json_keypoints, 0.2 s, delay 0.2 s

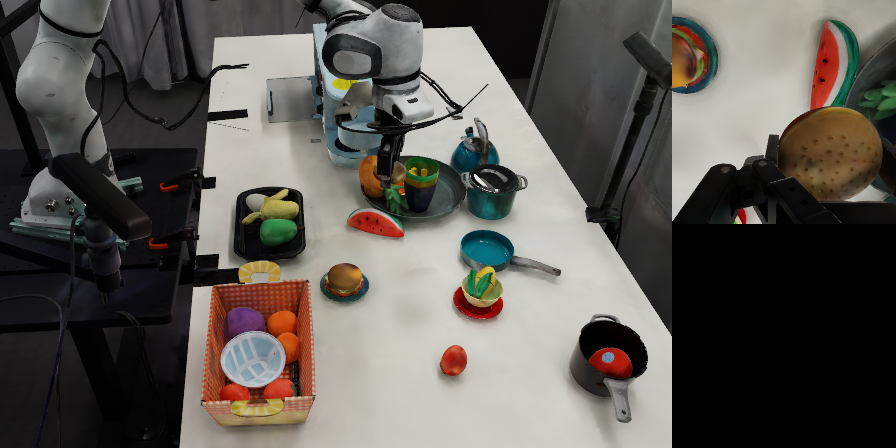R 646 -116 175, 0 0 -100, 36 93 0, 71. Camera 458 -1207 962, 5 77 -64, 100 -7 0
{"arm": {"points": [645.9, -115.5, 295.4, 629.6, -158.0, 175.5, 661.8, -73.4, 175.3]}}

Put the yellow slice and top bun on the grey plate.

{"arm": {"points": [673.0, -80.5, 296.3, 670.6, -106.1, 176.5, 673.9, -55.9, 176.2]}}
